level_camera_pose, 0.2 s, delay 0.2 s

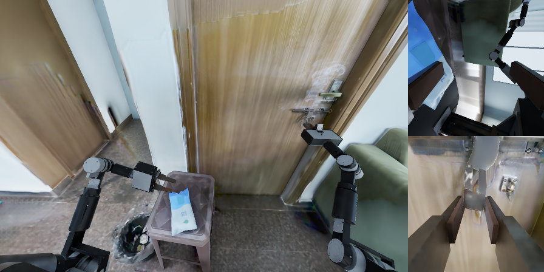R 604 420 702, 6 -1 100, 100 0 -6, 22. L -152 546 383, 93 34 -11, 34 -94 -4, 74. Base. Camera 1239, 0 58 82, 100 1 0
R651605425506499600600500494022 L462637346593534489534406496074 B500500500

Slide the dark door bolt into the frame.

R653602421506499600600500494014 B500500502
